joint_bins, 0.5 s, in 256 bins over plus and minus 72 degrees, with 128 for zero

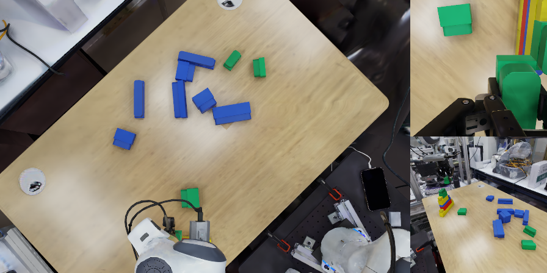R joints 15 0 22 -120 -2 121 -6, 446 324 262, 1 -2 -100, -68 74 -2, 31. Camera 520 119 1339, 5 -5 -100, -71 -70 0

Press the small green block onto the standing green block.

131 131 131 118 127 140 135 1
